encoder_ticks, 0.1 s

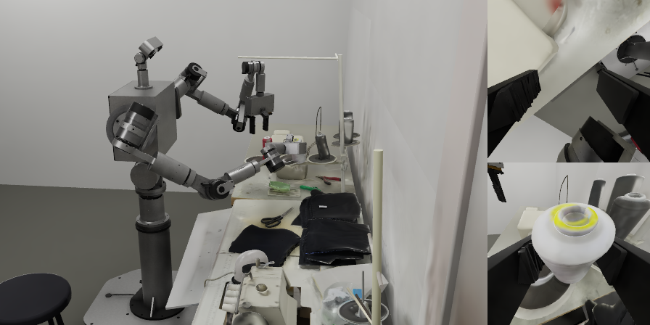R joints 154 -98 -102 -48 69 39 -56, 522 163 226, 36 90 -25, 93 -34 14, 51. L joints 39 67 -91 -112 -68 148 -21, 343 449 214, -2 2 -100, -69 -73 0, 72. Camera 512 -1836 884, -10 93 -34, 99 10 0
3802,932,892,1500,2836,2495,1407,51,2489,2808,1011,776,1277,3736,1811,72

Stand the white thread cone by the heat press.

3806,934,895,1496,2831,2502,1421,8,2489,2808,1011,776,1277,3736,1811,72
